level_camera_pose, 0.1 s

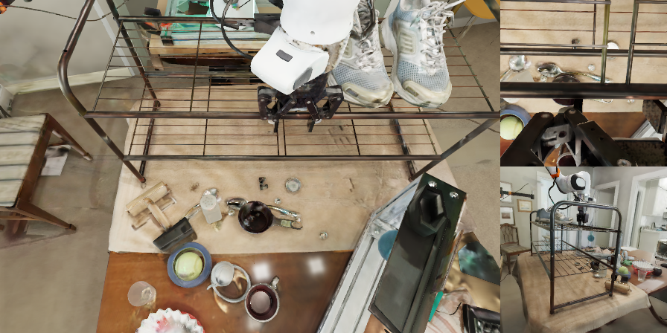R 82 433 308, 0 100 -2, 100 0 1, 63. Camera 739, 0 89 45, 100 0 0
R521608327500600498600500501063

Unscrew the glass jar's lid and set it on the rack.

R521609332500600500600500501062
